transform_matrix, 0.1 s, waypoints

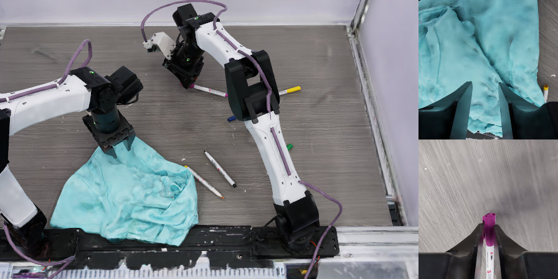R 473 -44 42, 15 40 -90, 95 -30 2, 13. L 214 112 97, 21 8 -97, 58 -81 6, 32. Camera -422 -101 1070, 56 -1 -83, -1 -100 0
right matrix: 0.265 0.953 0.148 0.473 0.865 -0.302 0.400 -0.044 0.426 0.022 -0.905 0.042; gripper: 0.013
left matrix: 0.787 0.580 0.211 0.214 0.576 -0.813 0.084 0.112 0.220 0.056 -0.974 0.097; gripper: 0.032

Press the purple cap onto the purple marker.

right matrix: 0.276 0.953 0.122 0.470 0.875 -0.302 0.379 -0.047 0.398 0.002 -0.917 0.018; gripper: 0.000
left matrix: 0.784 0.584 0.208 0.213 0.580 -0.810 0.087 0.112 0.219 0.052 -0.974 0.097
